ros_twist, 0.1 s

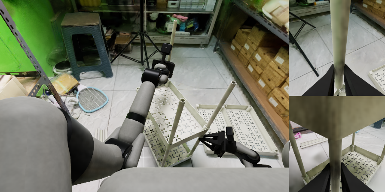R 381 -204 225, 36 93 -7, 93 -36 0, 14. L 679 -59 419, 84 -42 -35, -45 -90 0, 14. Base. Camera 64 62 827, 70 -1 -72, 0 -100 1

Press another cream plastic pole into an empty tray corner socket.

right_twist: {linear: {x: 0.000, y: 0.000, z: 0.000}, angular: {x: 0.00, y: 0.00, z: 0.00}}
right_gripper: {position: 0.000}
left_twist: {linear: {x: 0.008, y: -0.049, z: -0.060}, angular: {x: 0.01, y: 0.05, z: -0.01}}
left_gripper: {position: 0.000}
cmd_vel: {linear: {x: 0.000, y: 0.000}, angular: {z: 0.00}}
